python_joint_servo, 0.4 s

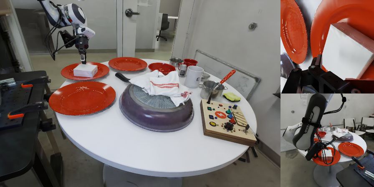R joints 55 43 -10 -109 -21 111 68, 383 244 48, -10 -72 -69, 10 68 -72, 88. Camera 315 -607 365, 39 76 -52, 90 -42 7
arm.servo_j([0.966, 0.749, -0.179, -1.909, -0.366, 1.942, 1.192])
arm.gripper.move(0.088)

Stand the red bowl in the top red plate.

arm.servo_j([0.966, 0.751, -0.179, -1.900, -0.365, 1.935, 1.192])
